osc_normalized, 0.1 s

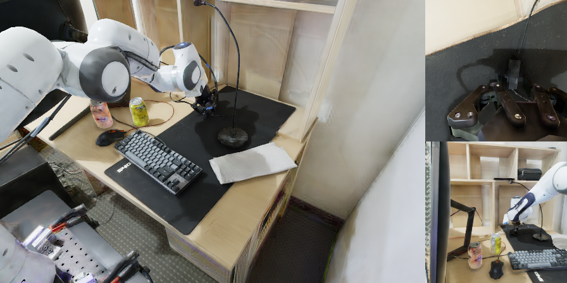R 839 91 24, 31 -12 -94, 87 -36 33, 43. Camera 96 -457 623, 62 44 -65, 58 -81 0

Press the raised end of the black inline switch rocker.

[0.000, 0.000, 0.000, 0.000, 0.000, 0.000, 0.95]
